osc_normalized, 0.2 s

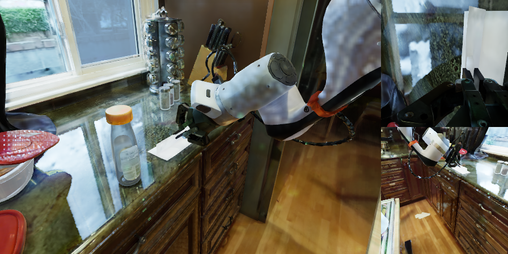R 601 248 45, 74 8 -67, -66 -8 -74, 9. Camera 201 625 365, 60 -64 -47, -73 -69 1

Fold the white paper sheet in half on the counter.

[0.004, -0.001, 0.001, 0.000, 0.000, 0.000, 1.00]
